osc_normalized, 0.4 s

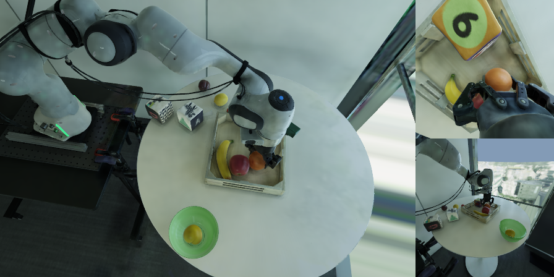R 764 -40 37, 3 0 -100, 80 -60 2, 69. Camera 638 -479 874, -8 51 -86, 99 17 1

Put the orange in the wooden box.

[-0.091, -0.009, 0.001, 0.002, 0.005, -0.002, 0.35]
